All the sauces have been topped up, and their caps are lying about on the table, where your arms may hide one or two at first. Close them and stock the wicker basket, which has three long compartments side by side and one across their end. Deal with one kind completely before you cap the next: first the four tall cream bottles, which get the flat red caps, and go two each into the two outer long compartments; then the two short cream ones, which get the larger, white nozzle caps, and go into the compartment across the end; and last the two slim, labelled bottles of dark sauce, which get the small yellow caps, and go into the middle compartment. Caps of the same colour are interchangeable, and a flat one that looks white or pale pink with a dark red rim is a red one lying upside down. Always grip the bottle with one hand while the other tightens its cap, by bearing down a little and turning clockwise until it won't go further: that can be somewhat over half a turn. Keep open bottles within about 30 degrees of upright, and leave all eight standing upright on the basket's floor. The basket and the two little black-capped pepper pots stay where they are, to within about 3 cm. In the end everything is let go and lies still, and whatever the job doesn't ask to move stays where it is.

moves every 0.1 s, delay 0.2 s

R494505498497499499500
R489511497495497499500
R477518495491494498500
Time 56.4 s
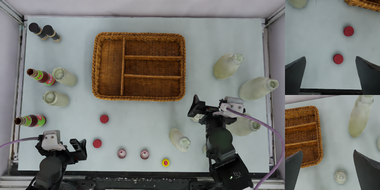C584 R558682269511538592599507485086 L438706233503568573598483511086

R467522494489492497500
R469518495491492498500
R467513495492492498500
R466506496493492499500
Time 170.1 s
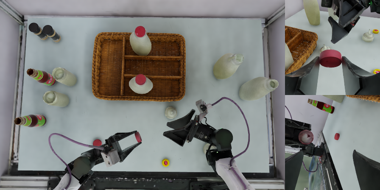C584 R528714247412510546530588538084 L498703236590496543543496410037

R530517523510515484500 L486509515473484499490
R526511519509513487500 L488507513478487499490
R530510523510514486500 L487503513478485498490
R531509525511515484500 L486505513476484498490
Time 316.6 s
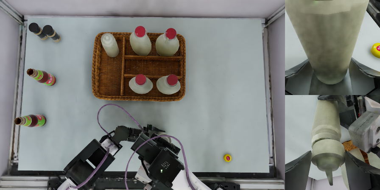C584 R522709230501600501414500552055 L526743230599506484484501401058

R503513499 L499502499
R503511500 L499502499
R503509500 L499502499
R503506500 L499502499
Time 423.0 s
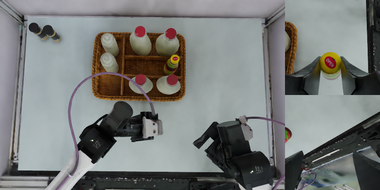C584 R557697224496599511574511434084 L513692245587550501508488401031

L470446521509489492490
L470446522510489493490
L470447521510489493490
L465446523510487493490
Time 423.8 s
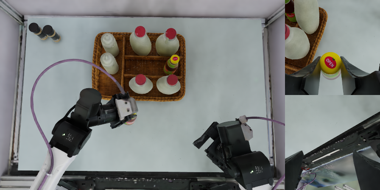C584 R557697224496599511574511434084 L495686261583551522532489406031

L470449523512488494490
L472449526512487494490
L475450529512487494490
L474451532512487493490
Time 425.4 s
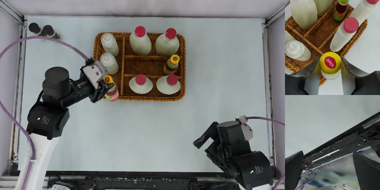C584 R557697224496599511574511434084 L477680285572549549561489421031

L497454515515497494490
L497453512515498495490
L498453510515498495490
L498453510515499495490
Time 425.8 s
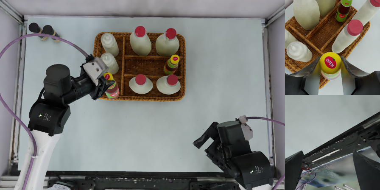C584 R557697224496599511574511434084 L477681287571549551562489423031

L498456509515499495490
L498458508514499495490
L499467505512499496490
L500476501508500497490
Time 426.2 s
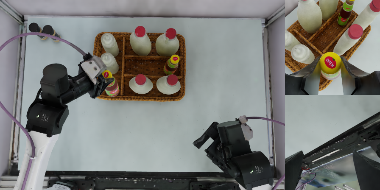C584 R557697224496599511574511434084 L476675289571544554563493423031

L501482497505501498490
L501487496504501499490
L501491496
L501496497
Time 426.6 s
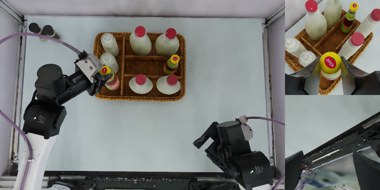C584 R557697224496599511574511434084 L476670291572539557564496423031

L501500498
L502504500
L502505500
L502505500
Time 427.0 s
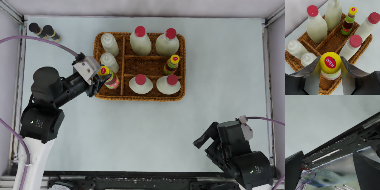C584 R557697224496599511574511434084 L476668290572537558564497423031

L501505500
L501505500
L501505500
L501506501
L501505501
L506507508
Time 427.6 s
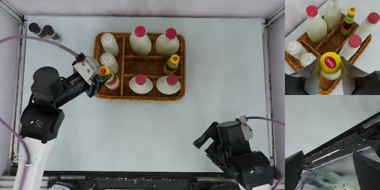C584 R557697224496599511574511434084 L476668290573537558563497423031

L512509515500499501490
L517511522
L523512527
L524510530
L522507531502497500490
L520506531503496500490
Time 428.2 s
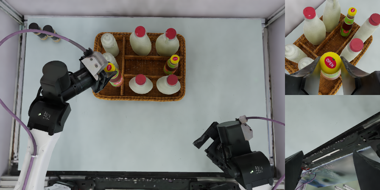C584 R557697224496599511574511434084 L483673295574539555561496421031

L520507531503496500490
L520508530503496500490
L521509530503496500490
L520511529504496500490
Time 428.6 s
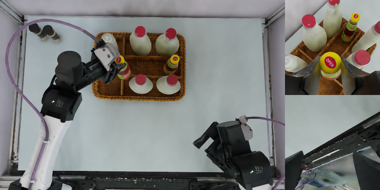C584 R557697224496599511574511434084 L488675302574538555561497420031

L519511528504495499490
L514516523504495499490
L509520518504495499490
L504525513504495500490
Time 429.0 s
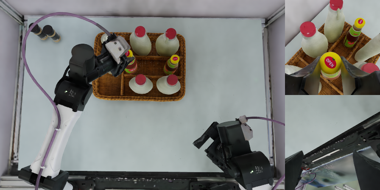C584 R557697224496599511574511434084 L495681308575537556560498420031

L501533509502496500490
L500537506500496501490
L500533505501496500490
L500527505503496500490
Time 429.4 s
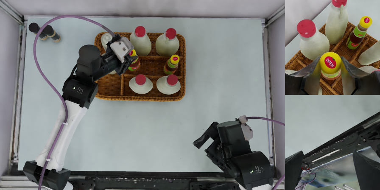C584 R557697224496599511574511434084 L495692309574538556561498421031

L500523505504496500490
L499518504503496500490
L499514504503496500490
L499511504503496500490
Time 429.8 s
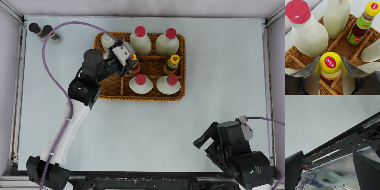C584 R557697224496599511574511434084 L495700309574538556561498421031

L499511504502496500490
L499511503501496500490
L499512503501496500490
L499513502500496501490
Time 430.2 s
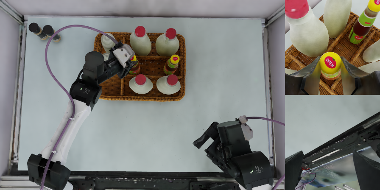C584 R557697224496599511574511434084 L495702309574536556561499421031

L498515501499496501490
L498514501499496501490
L498513502499496501490
L498511502499496501490
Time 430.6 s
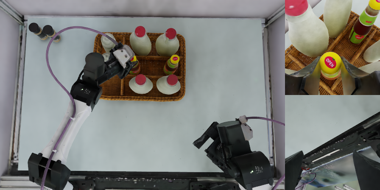C584 R557697224496599511574511434084 L495704309574536556561499421031

L499509502500496501490
L499509502499496501490
L498510502499496501490
L498509502499497501490
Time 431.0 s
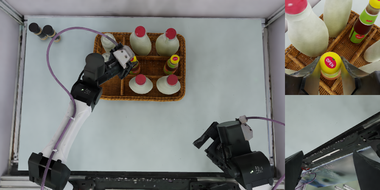C584 R557697224496599511574511434084 L495704309574536557561499421031

L498509501499497501490
L499509499498498502490
L498509499498499502490
L498509498497499502490
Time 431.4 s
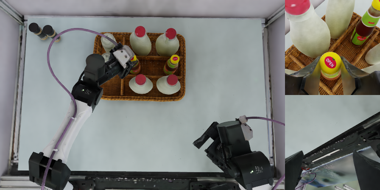C584 R557697224496599511574511434084 L496704310573534559563500422031

L497509498497500502490
L497509498497500502490
L498509497497500502490
L498509498497500502524
L498508498497500502524
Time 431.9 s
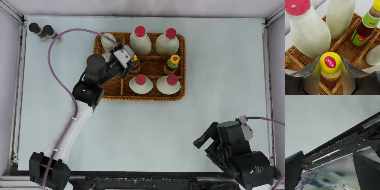C584 R557697224496599511574511434084 L496704310573534560563500423031

L498508497497500502521
L498508497497500502500
L499508497497501501500
L499506497
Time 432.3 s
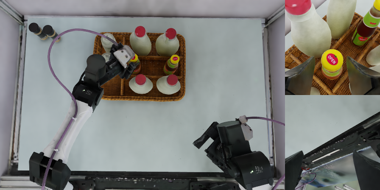C584 R557697224496599511574511434084 L495705311572535560564500423054

L499505498
L496500494497501501500
L494496491497501501500
L488483487497500501500
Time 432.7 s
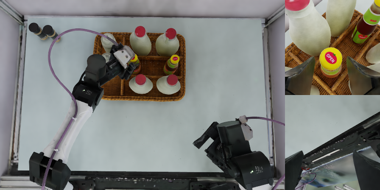C584 R557697224496599511574511434084 L495706310572537559564499423054

L483467485499499500500
L473455480500495500500
L464451477500491501500
L461461471498489502531
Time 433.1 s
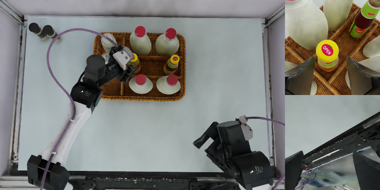C584 R557697224496599511574511434084 L492703306571541558564497423054

L461475468496487503531
L462488467493487503522
L463495466492486503500
L464496466492486503500
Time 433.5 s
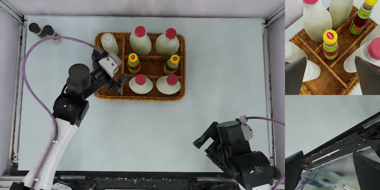C584 R557697224496599511574511434084 L482691296564542564571500429085

L464495464493485502500
L472495473495488501500
L472496473495487501500
L472498472494487501500
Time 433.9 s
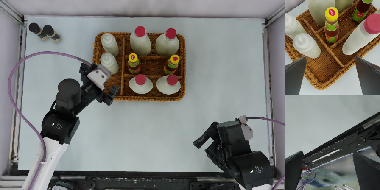C584 R557697224496599511574511434084 L473689285556548568577500437085

L468501466493486501500
L473499472494488500500
L473497472496488500500
L473498471496487500500
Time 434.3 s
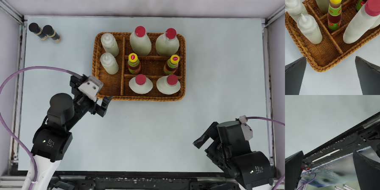C584 R557697224496599511574511434084 L466687276548552571583500444085

L472503468495487501500
L476501474496488500500
L479499479497490499500
L482502484497491499500
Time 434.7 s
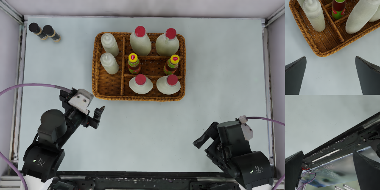C584 R557697224496599511574511434084 L459685266541554574587501451085

L483505485496491499500
L485503487497492499500
L487502489498493499500
L489502492498493499500
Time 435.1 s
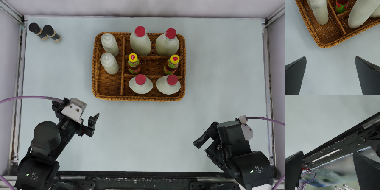C584 R557697224496599511574511434084 L455685261538555575589501455085

L490502494498494499500
L491502495498494498500
L492502494498494498500
L492501494499494498500
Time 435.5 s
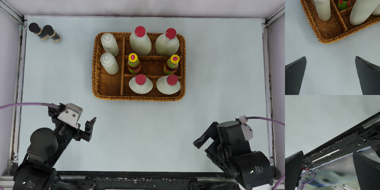C584 R557697224496599511574511434084 L453684258535555576590501457085

L493501496499495498500
L495502499499496498500
L496503502498496498500
L497504503498496498500
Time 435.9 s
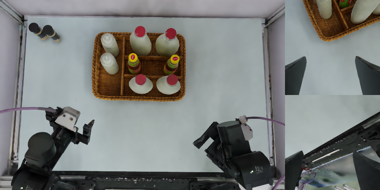C584 R557697224496599511574511434084 L452684256534554577591502458085

L497503503498496498500
L497503503498496498500
L498503503499497499500
L498503502
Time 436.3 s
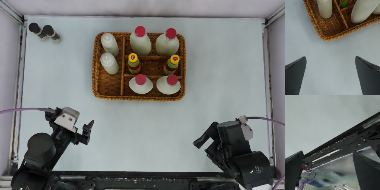C584 R557697224496599511574511434084 L451684256534555577591501460085

L499503502
L500501502
hold
L501499501
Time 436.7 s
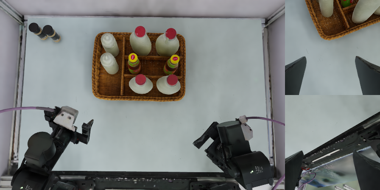C584 R557697224496599511574511434084 L451685256532556577592500462085

L501498501
L501498501
L501497501
L501497501
L501498501
L501498501
hold
